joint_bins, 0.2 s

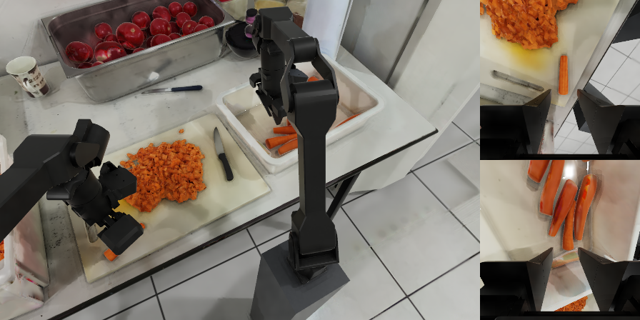R joints -18 126 108 -86 3 79, 347 -352 88, -24 1 -97, -96 12 24, 40. L joints -28 90 66 -67 0 39, 231 106 100, -3 1 -100, -92 -38 3, 42. Camera -112 -5 700, 51 -27 -82, -47 -88 1

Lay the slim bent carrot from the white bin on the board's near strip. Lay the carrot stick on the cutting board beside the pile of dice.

128 129 129 128 128 128 119 127 128 128 128 128 126 124
